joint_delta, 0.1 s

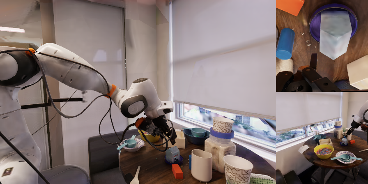R joints 4 -11 -7 -134 7 152 -14, 590 -24 118, 47 7 -88, -11 99 2, 69. Camera 172 -554 407, 43 90 -7, 90 -44 -2

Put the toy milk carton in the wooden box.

R490527507510470515532501
